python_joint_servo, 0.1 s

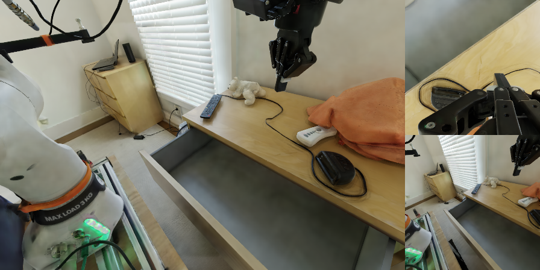R joints -11 -4 -16 -124 5 121 3, 472 -218 251, 2 7 -100, 53 84 7, 0. Camera 122 -391 420, 44 65 -62, 76 -64 -13
arm.servo_j([-0.184, -0.070, -0.282, -2.172, 0.087, 2.104, 0.056])
arm.gripper.move(0.000)

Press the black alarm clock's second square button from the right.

arm.servo_j([-0.207, 0.061, -0.305, -2.084, 0.105, 2.168, 0.039])
